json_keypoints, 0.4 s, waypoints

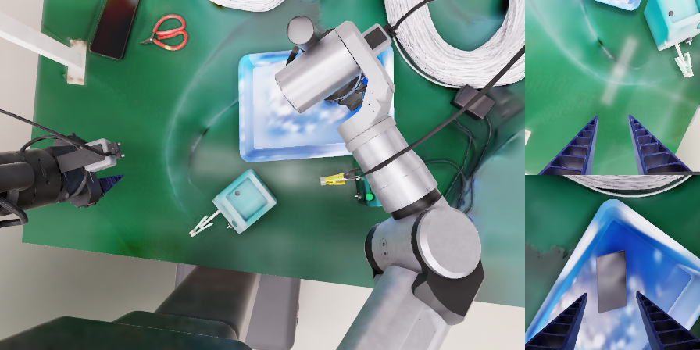R 493 -252 82, 23 -22 -95, -72 -69 -1, 65. L 274 163 166, 16 -34 -93, -91 -42 -1, 41. Camera 310 -166 868, -3 7 -100, 10 -99 -7
{"right": {"points": [466.1, -225.4, 195.8, 524.1, -222.5, 82.6, 462.9, -281.1, 81.4]}, "left": {"points": [254.8, 203.1, 277.6, 246.6, 150.0, 166.0, 301.7, 175.5, 166.4]}}

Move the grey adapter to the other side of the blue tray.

{"right": {"points": [466.8, -223.7, 195.8, 524.1, -223.3, 82.1, 461.3, -280.5, 82.0]}, "left": {"points": [252.6, 210.2, 278.6, 245.5, 156.7, 167.0, 300.7, 184.1, 167.4]}}
